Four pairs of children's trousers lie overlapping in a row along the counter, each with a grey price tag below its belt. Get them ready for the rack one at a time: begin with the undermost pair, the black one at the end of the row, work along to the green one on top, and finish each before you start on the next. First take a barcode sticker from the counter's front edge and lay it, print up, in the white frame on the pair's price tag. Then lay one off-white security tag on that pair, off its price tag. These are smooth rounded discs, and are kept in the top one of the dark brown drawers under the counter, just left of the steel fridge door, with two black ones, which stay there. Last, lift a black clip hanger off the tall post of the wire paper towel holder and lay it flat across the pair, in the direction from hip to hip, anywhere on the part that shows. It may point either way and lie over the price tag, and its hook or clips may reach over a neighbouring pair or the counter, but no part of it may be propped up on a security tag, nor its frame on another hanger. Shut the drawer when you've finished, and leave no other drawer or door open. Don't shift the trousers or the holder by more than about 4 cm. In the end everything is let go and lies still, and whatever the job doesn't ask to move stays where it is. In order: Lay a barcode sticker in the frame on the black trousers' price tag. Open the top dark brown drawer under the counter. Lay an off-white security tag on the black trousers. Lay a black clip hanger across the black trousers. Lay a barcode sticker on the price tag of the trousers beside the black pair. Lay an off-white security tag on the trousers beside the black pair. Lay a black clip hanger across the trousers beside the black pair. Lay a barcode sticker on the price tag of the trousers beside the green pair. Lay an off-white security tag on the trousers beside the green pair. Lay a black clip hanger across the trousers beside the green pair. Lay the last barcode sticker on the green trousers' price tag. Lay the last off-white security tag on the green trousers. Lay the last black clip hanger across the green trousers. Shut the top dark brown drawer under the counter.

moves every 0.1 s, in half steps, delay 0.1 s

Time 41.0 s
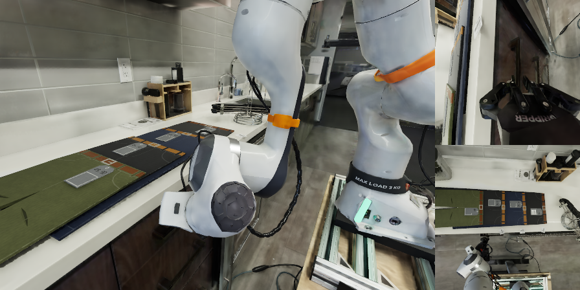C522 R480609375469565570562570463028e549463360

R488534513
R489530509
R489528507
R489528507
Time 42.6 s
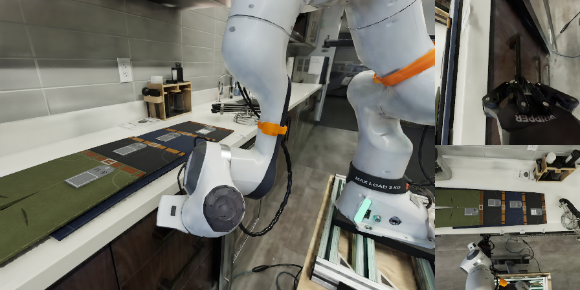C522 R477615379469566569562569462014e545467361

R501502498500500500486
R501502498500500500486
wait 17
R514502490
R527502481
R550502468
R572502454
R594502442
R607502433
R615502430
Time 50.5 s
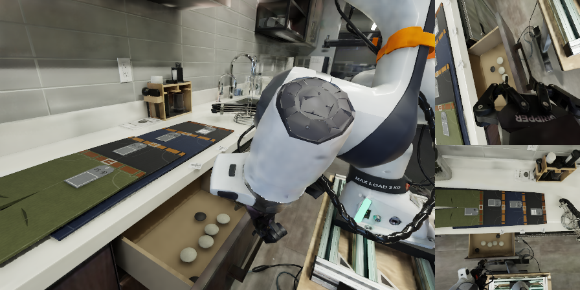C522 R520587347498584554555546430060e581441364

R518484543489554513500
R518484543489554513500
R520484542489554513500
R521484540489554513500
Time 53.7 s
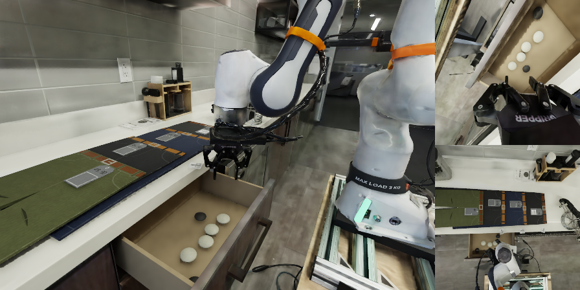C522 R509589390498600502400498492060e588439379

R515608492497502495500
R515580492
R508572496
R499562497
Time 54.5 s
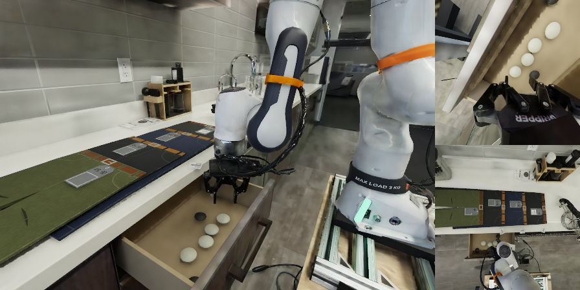C522 R510610391499600500400499494060e566448383

R499530497
R501528496
R501526496
R503524497
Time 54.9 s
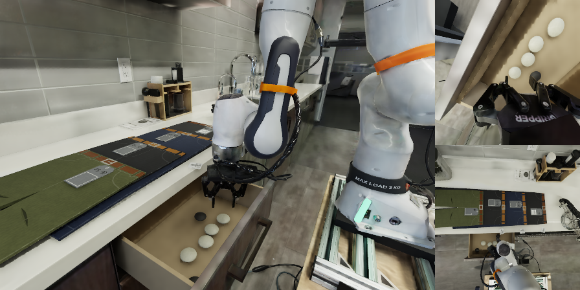C522 R509614391499600500400499494060e562451384

R503522497
R503522497
R504516495
R506510494
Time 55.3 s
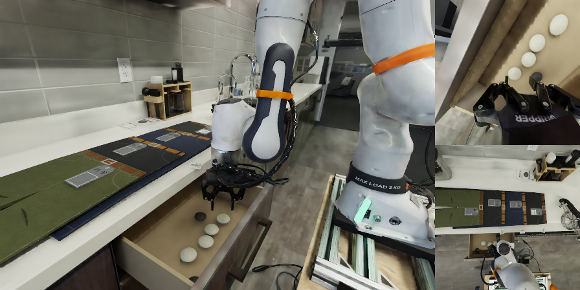C522 R508617392499600500400499494060e559453385

R506504494
R508500494
R508500494
R508500494
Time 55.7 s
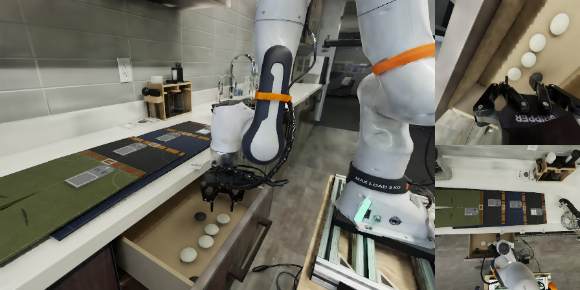C522 R508618392499600500400499494060e558454385

R508500494
R510500495
R509500497
R509500499
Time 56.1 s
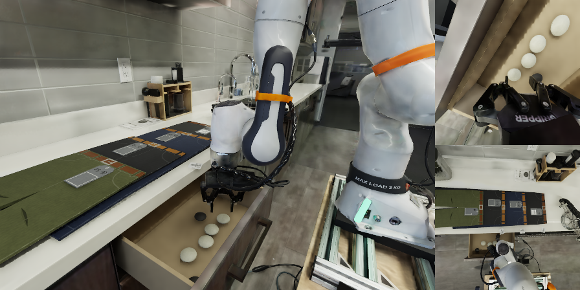C522 R508618391499600501400499493060e557454384

R508498501
R508498501
R506498500
R504496499
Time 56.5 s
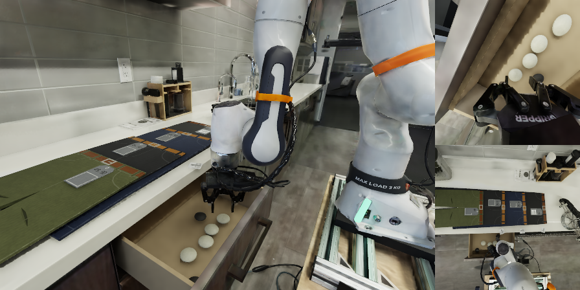C522 R509618391500600501400500494060e557454384

R503496499
R500496500
R500496500
R500496500
R500496500
R500496500
R500496500
hold
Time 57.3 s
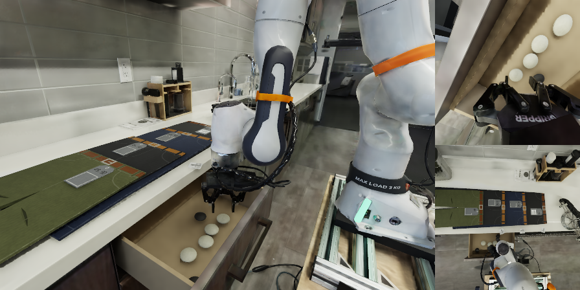C522 R509618391500600501400500494060e558454384

hold
hold
hold
hold
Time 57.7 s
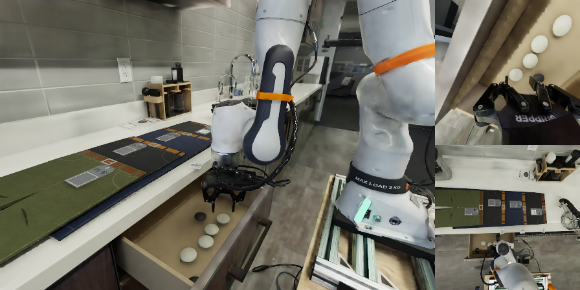C522 R509618391500600501400500494060e558454384

R502514501
R506530500
R506546500
R502562501
R495564503
R491560503
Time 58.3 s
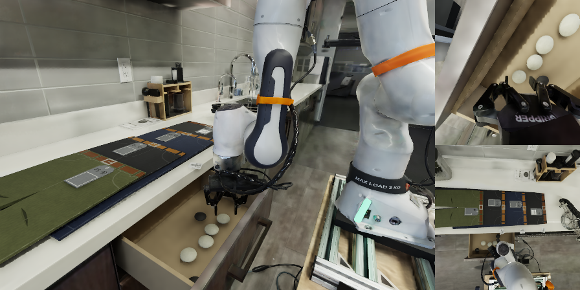C522 R512621391502600500400502494060e556455384

R484546505
R479534506
R479524506
R479520506
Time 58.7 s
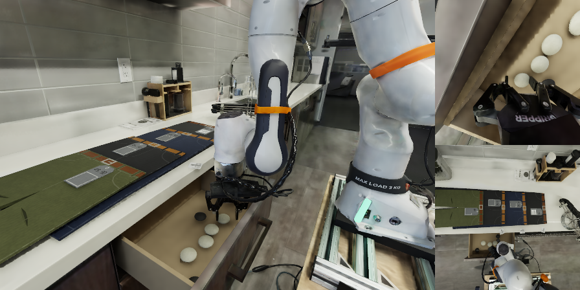C522 R513626391502600500400502494060e552459384

R482518505
R482518505
R486518504501500504470
R491514503499500502470
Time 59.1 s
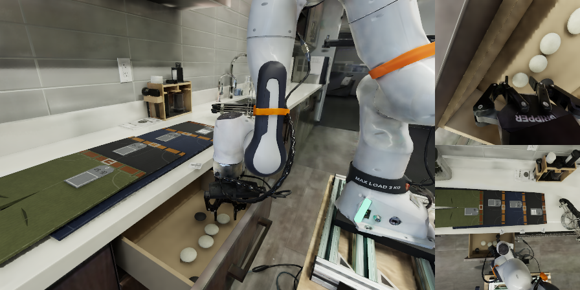C522 R511627391501600500400501494058e551460385

R496510501499500502474
R497502501500500500483
R498500499500500500487
R500500500500500500487
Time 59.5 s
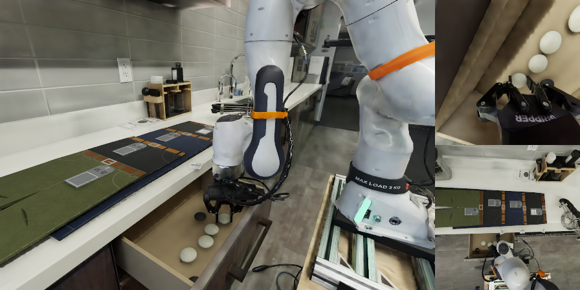C522 R510628391500600500400500494043e549461385

R500500500500498500487
hold
hold
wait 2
R501460498
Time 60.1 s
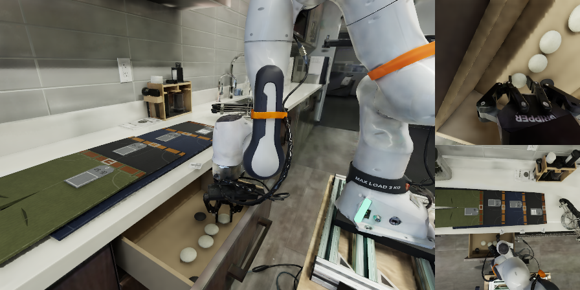C522 R510628391500600500400500494043e550461385

R503420497
R511380491
R526350485
R537332482
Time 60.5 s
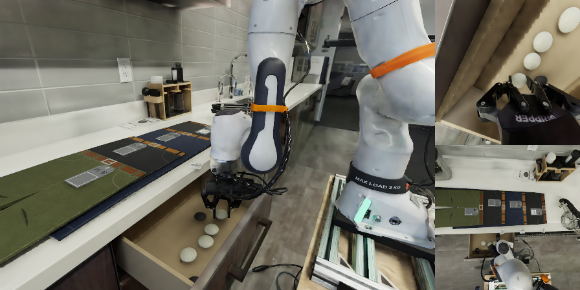C522 R508622392499600501400499493043e554457384

R540366486
R542368488
R540368492
R536358493
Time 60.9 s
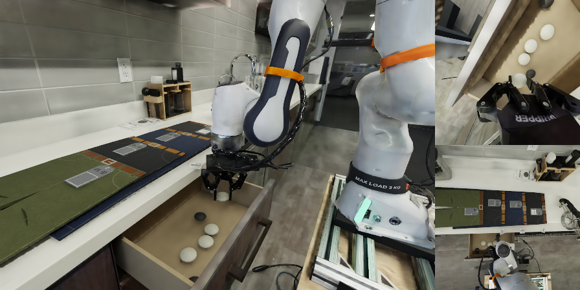C522 R508604391499600501400499493043e572445381

R533346496
R532340500
R531344516
R528350530
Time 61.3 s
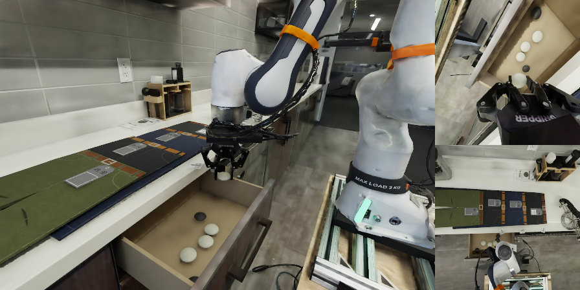C522 R508584391500600500400500493043e591438379

R526392529
R524432524
R524468516
R524488510
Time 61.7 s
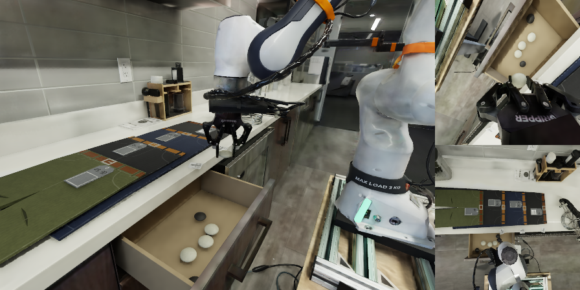C522 R509569393498600500400498493043e606436378

R522494509
R518494508
R513492506
R508492502
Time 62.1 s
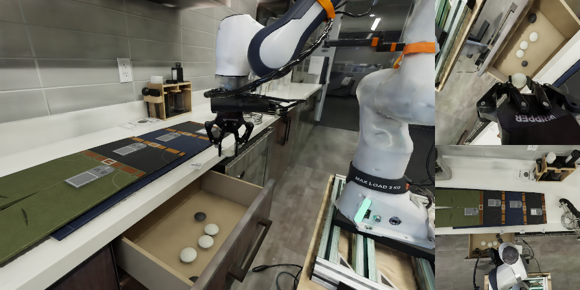C522 R511569394500600500400500493043e607436378

R506496502
R504498499
hold
hold
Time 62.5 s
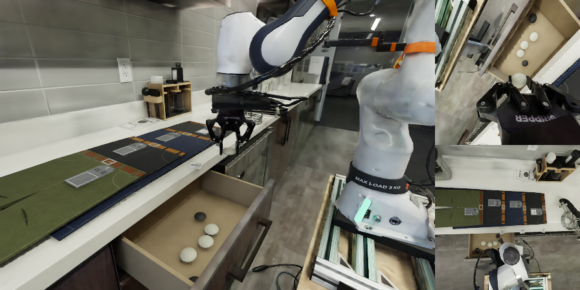C522 R512568394500600500400500494043e609436377

hold
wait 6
R492502531500506500490
R486500558500512500490
R481500584500516500490
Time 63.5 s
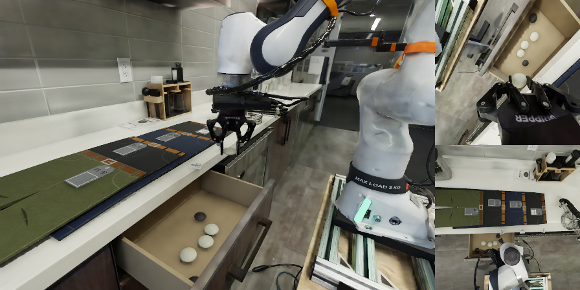C522 R512568396500600500400500495043e609436377

R474500601500518500490
R470502606501518498490
R468504605501518498490
R467506603501518496490
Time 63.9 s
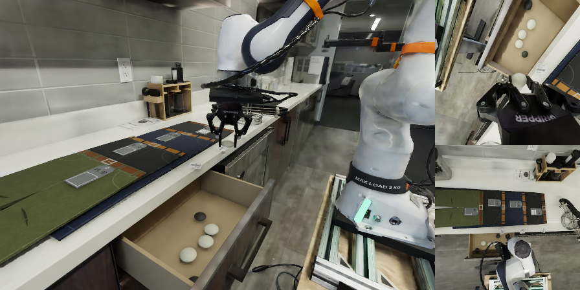C522 R511567409499600499400499504043e607436379

R467506603501518496490
R467506603501518496490
R469506604501520496490
R471506604499520496490
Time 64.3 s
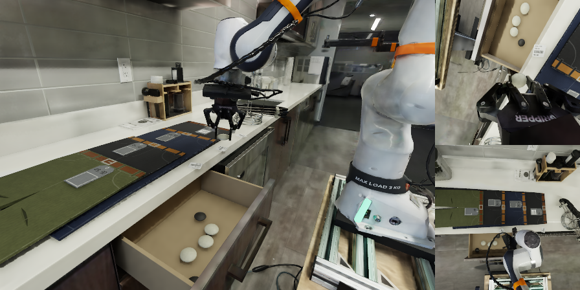C522 R508566423498600500401498514043e600437382

R472506602499520496490
R470506602497520495490
R468506599497520495490
R466506598497520497490
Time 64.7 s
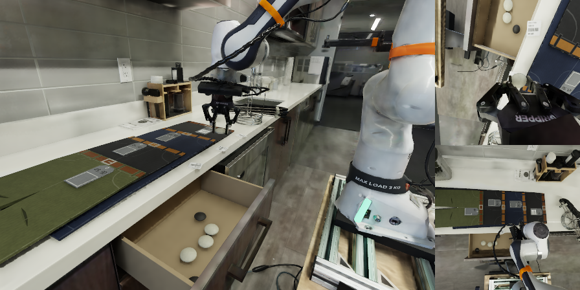C522 R505566438498600502403498524043e594438385

R467508597497520497490
R467508597495520496490
R466508598495520496490
R465512598495520496490
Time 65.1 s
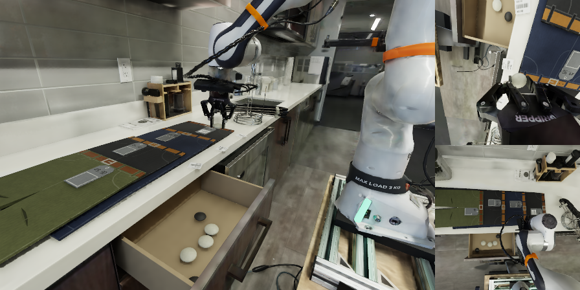C522 R503565452499600502406498533043e587440390

R464514600496520499490
R468540582496516499490
R470564566494512498490
R476590541495508496490
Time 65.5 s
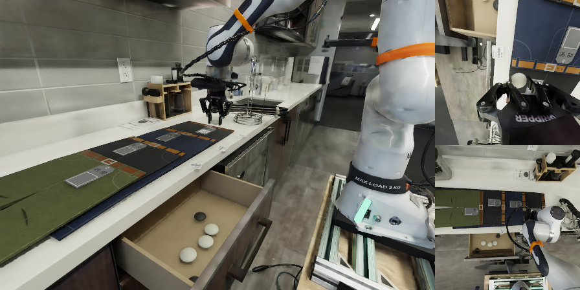C522 R501566465499600502409498542043e580444394

R478604524497504497490
R478590516
R477568512
R478540510
